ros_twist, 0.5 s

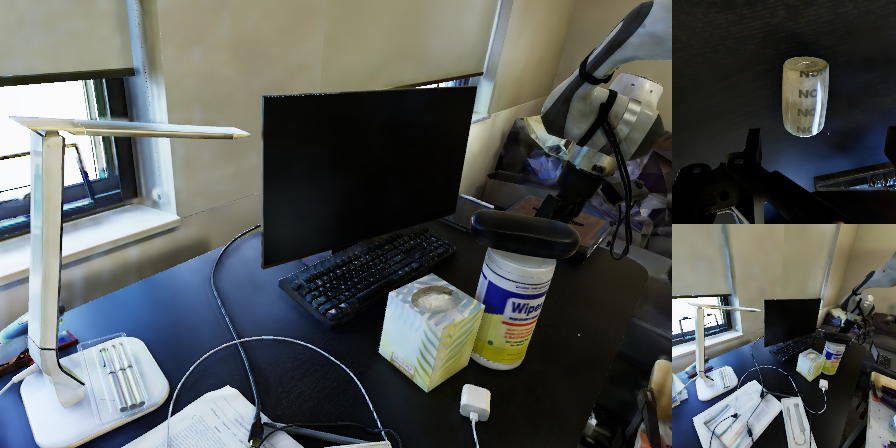R 387 -448 130, 19 6 -98, 25 96 10, 88. Camera 241 536 572, 51 -73 -46, -79 -61 8

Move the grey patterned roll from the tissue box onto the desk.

finished: true
